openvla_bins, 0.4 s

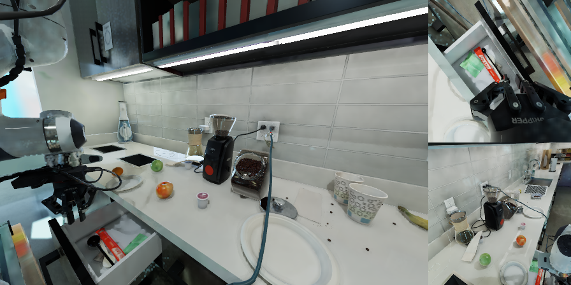R -453 251 448, 12 99 5, -92 14 -37, 25. Camera 355, 4 -98 -21

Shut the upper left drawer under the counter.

104 132 114 134 210 133 72
